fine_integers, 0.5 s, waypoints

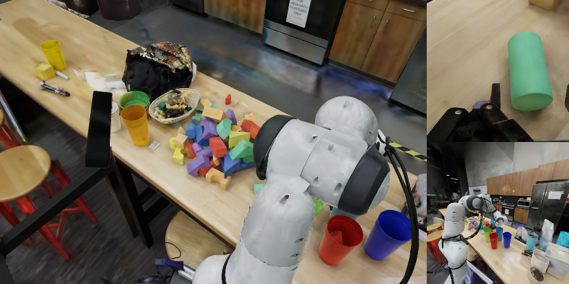R 421 55 34, -41 71 -57, 87 49 -2, 59. Camera -196 -18 871, 61 31 -73, 44 -90 -1
42115,5526,3373,-11440,-19211,-5691,5915

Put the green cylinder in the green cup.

41458,6777,1986,-11187,-19400,-5822,5949
